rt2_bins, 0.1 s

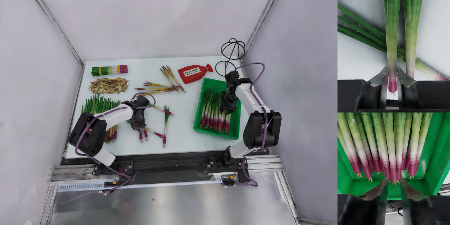R 256 -305 105, 11 -4 -99, -30 -95 0, 19. L 212 170 22, 16 2 -99, 10 -99 -1, 13. Camera -169 13 963, 45 -1 -89, -5 -100 -1

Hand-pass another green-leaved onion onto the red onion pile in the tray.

0 129 132 136 133 126 129 131 127 128 133 128 128 128 222
